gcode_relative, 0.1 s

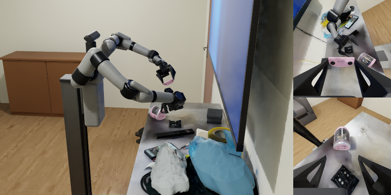R 428 68 89, -51 55 -66, 73 68 0, 89. L 426 159 252, 27 -77 -57, -88 5 -48, 70. Camera 467 -1758 836, -9 94 -34, 100 9 0

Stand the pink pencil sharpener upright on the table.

T1 G91 G1 X-7.1 Y6.4 Z-9.5 A0.0 B0.1 C0.1 S90.0
T2 G91 G1 X0.0 Y0.0 Z0.0 A0.0 B0.0 C0.0 S63.2
